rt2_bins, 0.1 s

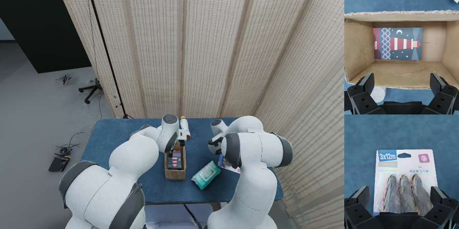R 465 -393 65, -20 -46 -87, -92 38 1, 84. L 425 34 205, 11 0 -99, -99 -2 -11, 77. Camera -126 15 1085, 70 1 -72, 2 -100 0

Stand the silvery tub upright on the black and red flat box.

0 128 128 128 128 128 128 1 135 137 128 128 128 128 22
